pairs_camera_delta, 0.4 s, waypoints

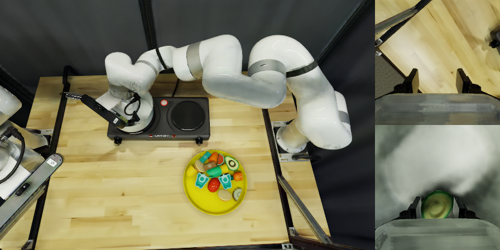R -249 -19 871, -16 58 80, 80 55 -24, 54. L -399 139 592, -1 40 92, 57 -75 33, 59. Camera 886, 1 -40 -91

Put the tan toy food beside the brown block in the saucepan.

R: position x=+5 y=-28 z=-73 rotation rx=+0.2 ry=+0.2 rz=+0.3 grip=+1 | L: position x=+0 y=+0 z=+0 rotation rx=+0.0 ry=+0.0 rz=-0.1 grip=+1
